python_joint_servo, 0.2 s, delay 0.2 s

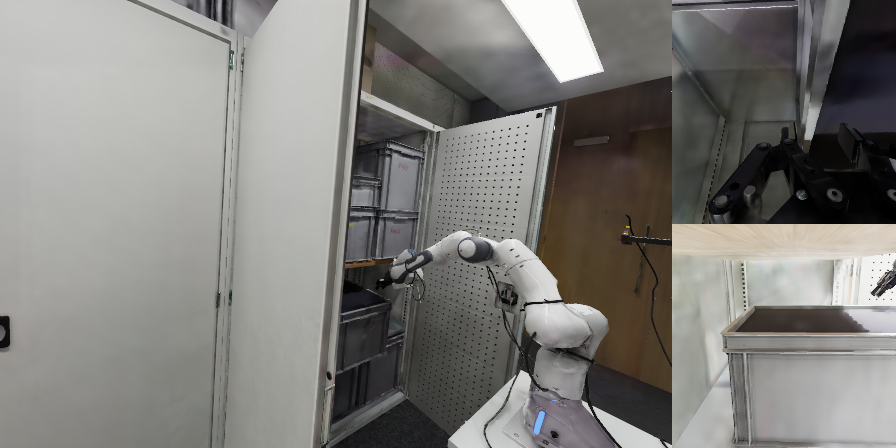R joints -16 47 10 -86 -1 171 -9, 850 -114 369, 63 -2 -78, 3 100 1, 48. Camera -156 972 854, 81 -58 -8, -57 -82 9
arm.servo_j([-0.286, 0.815, 0.182, -1.505, -0.013, 2.984, -0.163])
arm.gripper.move(0.048)

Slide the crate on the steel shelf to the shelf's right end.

arm.servo_j([-0.246, 1.063, 0.170, -1.187, -0.022, 2.977, -0.168])
